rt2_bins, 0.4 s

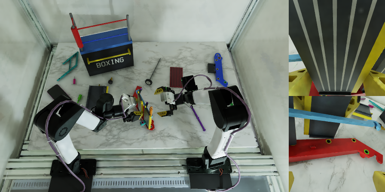R 296 -84 65, 2 91 -41, 94 13 32, 93. L 261 9 86, 29 -92 -27, -95 -30 0, 58. Camera -170 -5 946, 50 -1 -87, -1 -100 1

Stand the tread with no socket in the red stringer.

0 128 128 128 128 128 128 0 128 128 122 128 129 128 208
